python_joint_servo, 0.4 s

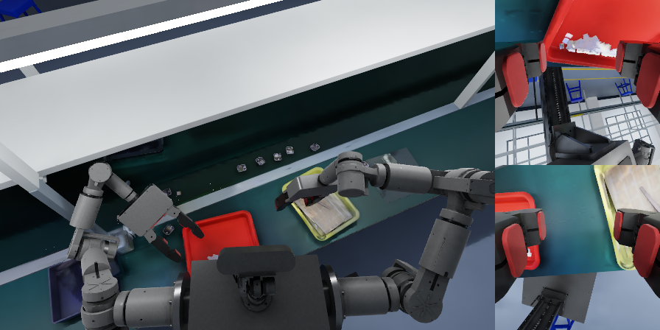R joints 33 66 0 -104 -66 -82 -107, 387 -173 194, 17 20 -96, 17 -97 -17, 106. L joints -129 -60 113 -90 -96 116 -85, 268 259 94, -42 -61 -67, 64 -73 25, 106. Camera -115 13 1293, 53 -1 -85, -5 -100 -2
right.servo_j([0.575, 1.158, 0.000, -1.821, -1.147, -1.424, -1.871])
right.gripper.move(0.106)
left.servo_j([-2.257, -1.039, 1.975, -1.574, -1.672, 2.028, -1.483])
left.gripper.move(0.106)

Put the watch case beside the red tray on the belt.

left.servo_j([-2.386, -1.134, 1.966, -1.302, -1.430, 2.070, -1.317])
